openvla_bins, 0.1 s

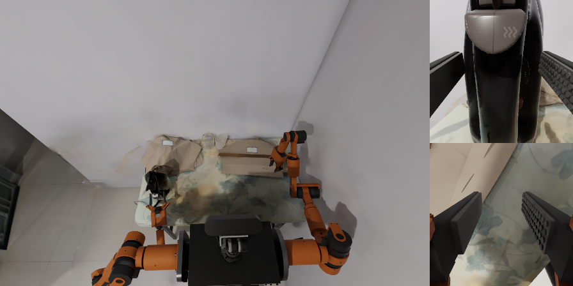R 365 154 1296, 3 57 82, 43 74 -52, 41. L -348 301 1258, -16 -93 33, 99 -15 8, 71. Camera 1338, -3 -57 -82

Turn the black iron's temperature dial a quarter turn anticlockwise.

128 128 128 128 128 128 149 130 137 126 128 128 128 255
